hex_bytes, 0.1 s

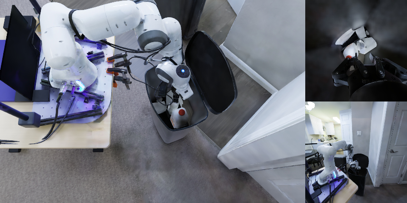R 131 1506 495, -3 100 -5, 17 5 98, 51. Camera 1206, 0 96 30, 100 0 0

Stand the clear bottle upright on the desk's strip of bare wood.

8008008008008008006A3
